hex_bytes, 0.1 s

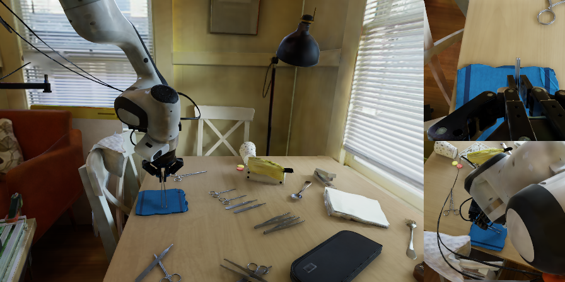R -156 365 827, -11 88 47, 97 0 23, 7. Camera 432, 1 27 96, 100 -3 0

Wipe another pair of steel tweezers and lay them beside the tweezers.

7FB7FD80E7F6813809FFD
